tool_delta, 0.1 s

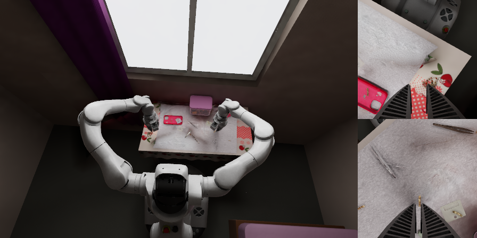R 278 1353 608, 0 100 -1, -74 0 67, 9. L -194 1274 580, 0 100 0, -90 0 -43, 29. Camera 1389, -1 89 46, 100 1 0

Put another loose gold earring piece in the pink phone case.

R499501500500500500501 L500500500500500500501
